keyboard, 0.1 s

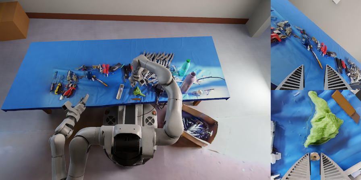R 7 1262 743, -9 99 10, -74 0 -67, 24. L -369 1111 540, 13 45 89, 75 -63 21, 50. Camera 1279, 2 88 48, 100 -2 0

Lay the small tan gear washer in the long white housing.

R> r9 x11
